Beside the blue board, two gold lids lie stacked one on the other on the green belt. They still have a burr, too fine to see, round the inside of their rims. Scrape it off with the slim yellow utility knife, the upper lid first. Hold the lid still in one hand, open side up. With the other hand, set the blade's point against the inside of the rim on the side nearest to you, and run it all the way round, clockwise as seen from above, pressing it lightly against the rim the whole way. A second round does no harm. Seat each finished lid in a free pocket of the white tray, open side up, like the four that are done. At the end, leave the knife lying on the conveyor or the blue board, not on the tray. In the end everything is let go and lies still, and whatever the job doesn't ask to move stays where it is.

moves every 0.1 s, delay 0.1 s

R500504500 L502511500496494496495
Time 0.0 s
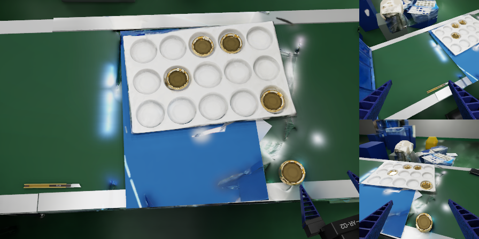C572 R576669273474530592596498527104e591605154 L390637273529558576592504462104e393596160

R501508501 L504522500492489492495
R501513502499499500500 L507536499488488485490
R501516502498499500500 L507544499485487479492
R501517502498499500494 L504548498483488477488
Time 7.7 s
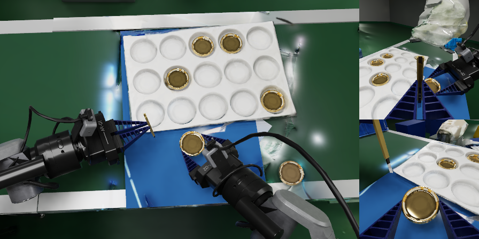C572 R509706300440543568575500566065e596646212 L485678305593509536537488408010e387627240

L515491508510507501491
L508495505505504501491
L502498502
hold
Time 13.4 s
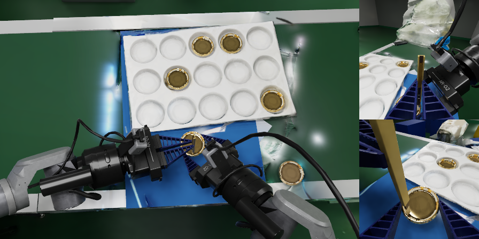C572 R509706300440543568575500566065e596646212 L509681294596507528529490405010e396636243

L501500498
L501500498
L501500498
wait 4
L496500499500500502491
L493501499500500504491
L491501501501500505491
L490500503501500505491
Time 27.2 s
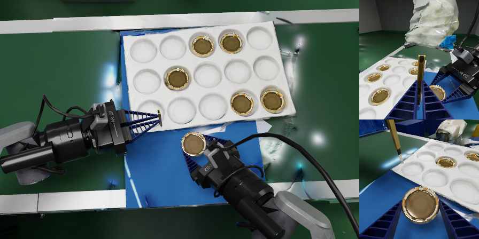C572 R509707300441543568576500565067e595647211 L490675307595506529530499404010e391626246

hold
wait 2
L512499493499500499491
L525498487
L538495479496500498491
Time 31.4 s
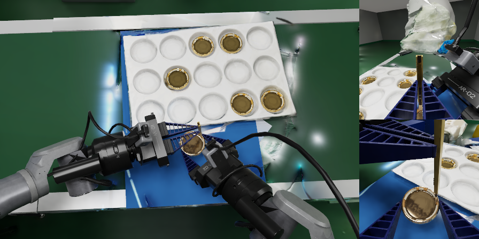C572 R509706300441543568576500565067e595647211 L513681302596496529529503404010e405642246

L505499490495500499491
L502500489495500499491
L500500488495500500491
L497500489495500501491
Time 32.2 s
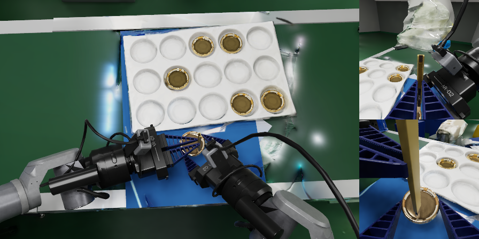C572 R509706300441543568576500565067e595647211 L512681295596502529529491405010e400640243

L492499495497500504491
L496499497
L499499498
hold
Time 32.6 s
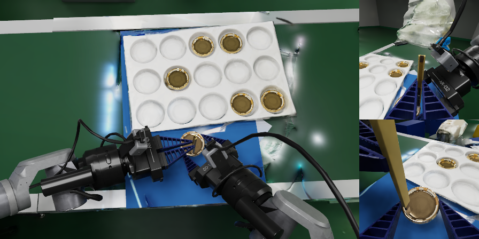C572 R509707300441543568576501565067e595647211 L510681294596506529530490405010e396636243

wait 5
L497500499500501502491
L493500499500501504491
L491500500501500505491
L490501502501500506491
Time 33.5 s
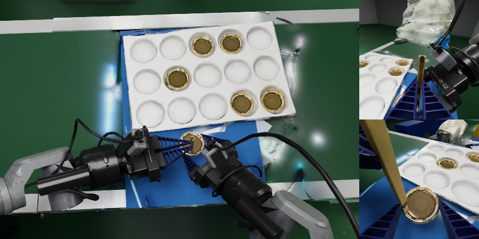C572 R509706300440542568576501566067e595647211 L508681293596510528529490405010e395634244

L490501504502500505490
L490500505503500504490
L491501507504500504490
L492501509505500504490
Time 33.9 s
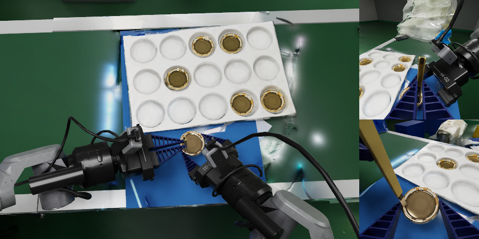C572 R509706301441542568576500565067e595647211 L504681294595515528529494405010e392630244

L493500511505500503490
L494500513506500502490
L496500514506500501491
L498500514506499500491
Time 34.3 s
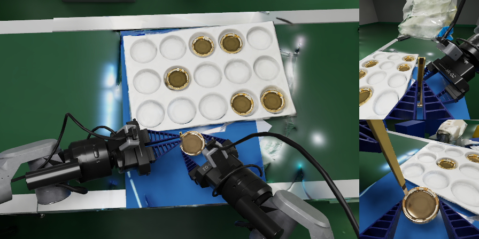C572 R509706301441542568576500565067e595647211 L502681297595516528529500404010e392629245

L501499514506499499491
L503500513505500499491
L505500512505500498491
L507500511505499497491
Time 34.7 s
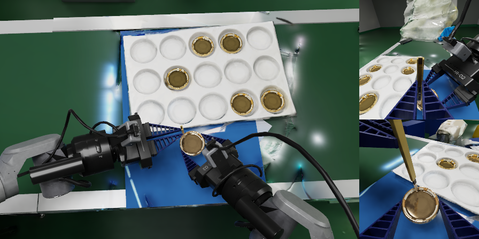C572 R509706300441542568576500565067e595647211 L504681301595512529528507404010e395632246

L507500509504499496491
L507500507503500496491
L507500506502500496491
L507500505501499496491
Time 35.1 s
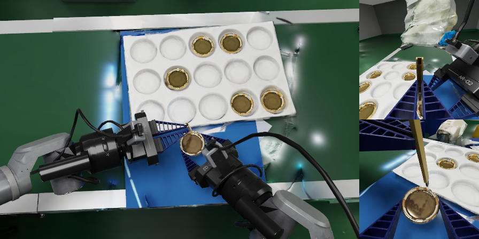C572 R509706300441542568576500565067e595647211 L507681303596506529528509405010e399636247

L507500504501499496491
L507499503500499495491
L507499502499499496491
L507499501498499496491
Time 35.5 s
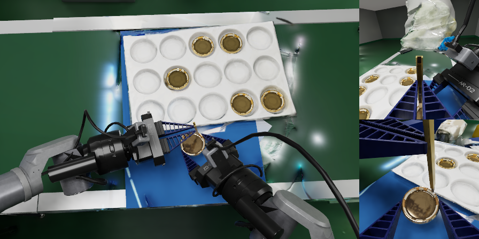C572 R509707301441543568576500565067e595647211 L511681303596500529529507404010e403640247

L507499499497500496491
L506500497497500497491
L505500493497500498491
L504499492496500499491
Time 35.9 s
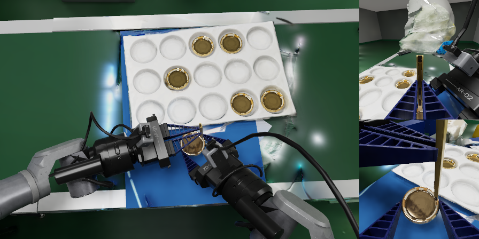C572 R509707300441543568576500565067e595647211 L514681301596496529529501404010e405642246

L502500491495499500491
L499500490495500500491
L496499491496500501491
L495499492496500502491
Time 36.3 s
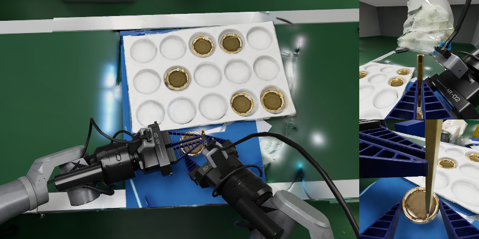C572 R509707300441543568576500565067e595647211 L515681297596497529529494404010e404642245

L493499492496500502491
L492500493497500503491
L491500496497500504491
L491500497497500504491
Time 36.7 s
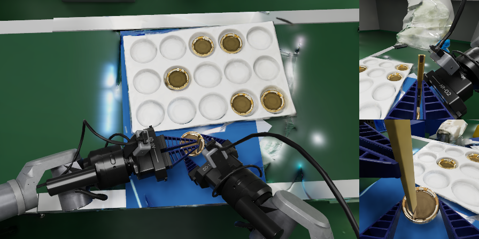C572 R509706300441543568576501566067e595647211 L512681294596503529529490405010e399639244

L492500503499500504491
L493500509500500503490
L495490513
L497480514501500502490
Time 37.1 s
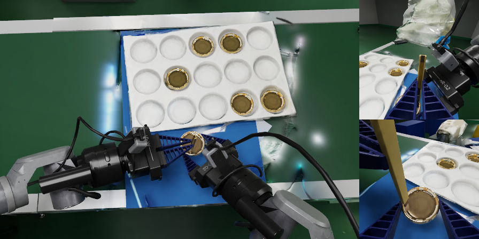C572 R509706300441542568576500565067e595647211 L509681295596508528529489405010e396635245

L499484509
L500493504
L499500502
L498500503
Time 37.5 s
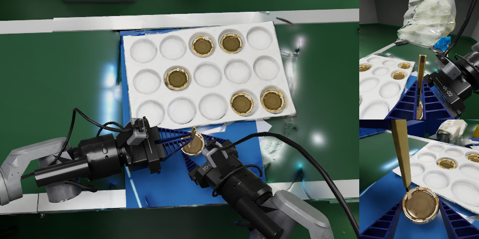C572 R509706300441542568576500565067e595647211 L509676297596509528529490405010e394631247

L498500503
L499500503
L499500502
L499499502
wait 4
R507500512 L485500500497497508491
R514500524500502500490 L469499499494493515490
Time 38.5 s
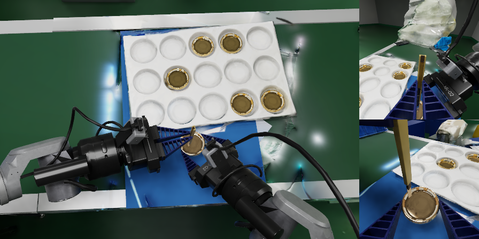C572 R509706301440542568576501565067e595647212 L507677298595513529531490405010e393629246

R523500539499506498490 L463501496493491519490
R526501547498509498490 L462509494491489522490
R527504548499512498490 L461515493489489523490
R524508543498513499490 L462517493488490522490
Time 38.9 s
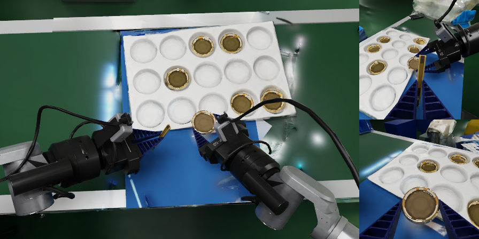C572 R517706315446544572580500560067e596645220 L492680298583540539546491412010e383618241

R517515530498510499490 L461521494487491523490
R513518521499508499490 L460525493485491523490
R506517509499505499490 L460528494485492523490
R503511504 L459530495484494523490
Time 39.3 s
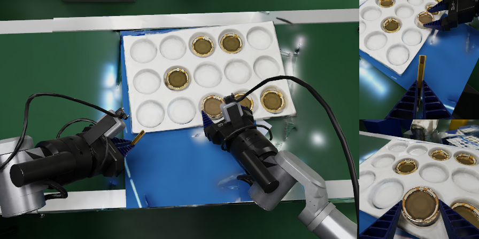C572 R525713329459547578589500546067e589650225 L471691295552577536564493423010e382608245

R501506501500500500514 L459533496483495522490
R501502500500500500510 L459535498483496522490
R500500500500500500507 L463537497483497521490
L467537498484498520490
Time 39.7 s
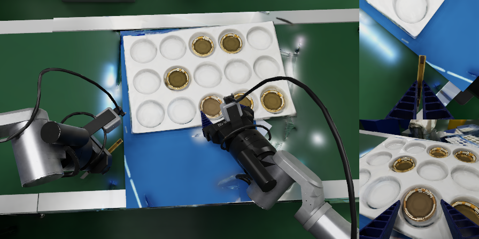C572 R525715329460547579589500545076e587651225 L456704293525595519570496429010e388609253

L476533499488499516490
L483528500492499512490
L491519499495499507490
L496512499497499504490
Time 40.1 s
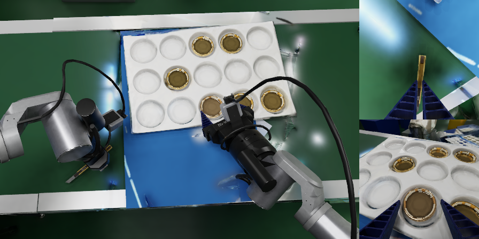C572 R525715329460547579589500546076e587651225 L446718292501600501572500430010e399617261

L499506500499500502516
L500502499499500501516
L499500499500500501512
hold
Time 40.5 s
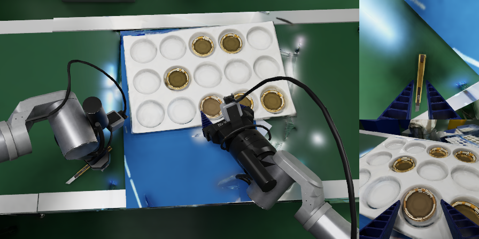C572 R525715329460547579589500546076e587651225 L445721292498600498573500431024e402619262

hold
hold
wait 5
R501492498 L500493500
R501483496 L500485501
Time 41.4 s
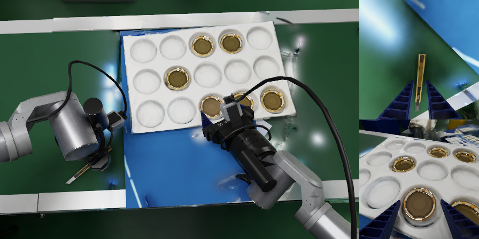C572 R525714329460547579589500545076e588650224 L444720291497600498572501431025e402618262

R506473488 L502473502
R510467480 L502465501
R511469476 L503463502
R509471476 L503465502
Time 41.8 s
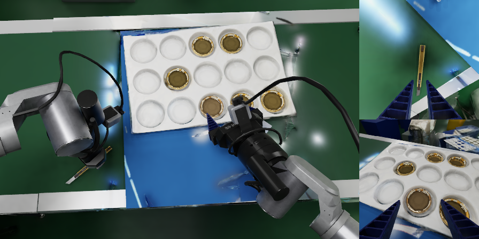C572 R528705324461548579589499545076e595647221 L444711291497600498573501431025e399614262

R508477481 L502472502
R506481486 L502479502
R503490493 L502490501
R500497498 L502497501
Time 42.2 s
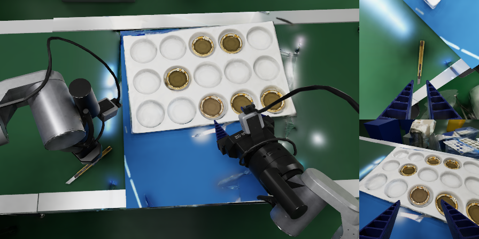C572 R532695316460547579589499545076e602641214 L444699292497600498572501431025e397609262

hold
hold
hold
hold
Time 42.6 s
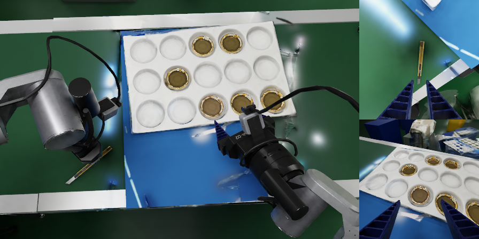C572 R532695316460547579589500545076e602640214 L444698292497600498572501431025e397608262

hold
hold
hold
hold
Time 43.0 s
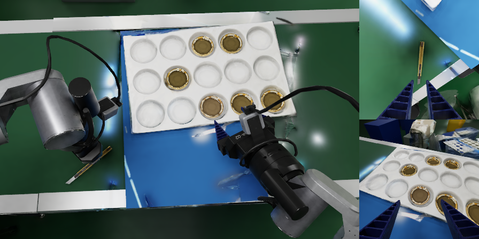C572 R532695316460547579589500545076e602640214 L445698292497600499572501431025e397608262

hold
hold
hold
hold
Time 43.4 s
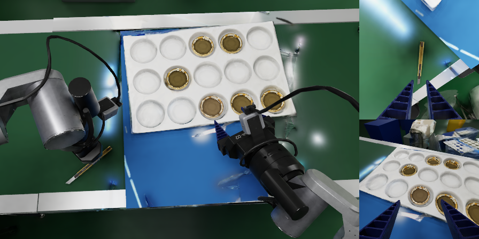C572 R532695316460547579589500545076e602640214 L445698292497600498572501431025e397608262

done
